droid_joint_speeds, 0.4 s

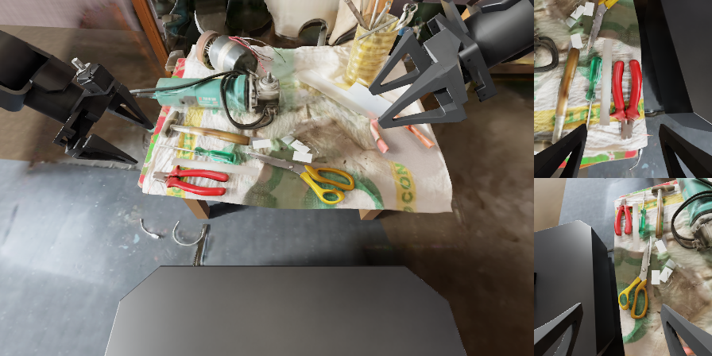R joints -65 55 62 -112 -98 25 67, 458 -122 214, -5 69 -72, 97 -14 -21, 77. L joints 68 -64 -76 94 60 -68 -30, 468 244 121, -6 -62 -78, -99 15 -5, 69. Torso joints 340. Base. Camera 219 26 431, 50 1 -87, 0 -100 -1

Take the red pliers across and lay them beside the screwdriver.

[0.00, 0.00, 0.00, 0.00, 0.00, 0.00, 0.00, 0.22, 0.08, -0.03, -0.03, 0.00, 0.11, -0.05, -0.07, 0.30, 0.000, 0.000, 0.000, 0.000]
